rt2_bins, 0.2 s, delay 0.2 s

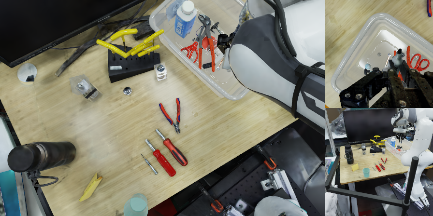R 491 -141 227, -6 -5 -100, 74 67 -7, 17. Camera 433 150 746, 12 -10 -99, -59 -81 0

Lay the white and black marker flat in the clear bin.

0 127 121 107 124 128 108 254
